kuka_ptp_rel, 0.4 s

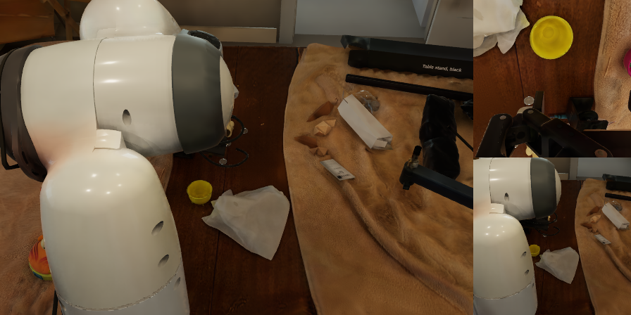R joints -6 17 -12 -125 24 153 -12, 590 -177 127, 26 6 -96, 39 90 16, 89. Camera -206 -37 892, 68 -21 -70, -31 -95 -2

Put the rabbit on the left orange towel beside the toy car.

PTP_REL {A1 -6.18, A2 3.33, A3 2.10, A4 5.67, A5 3.97, A6 -2.09, A7 -10.96}
GRIP(88.7)
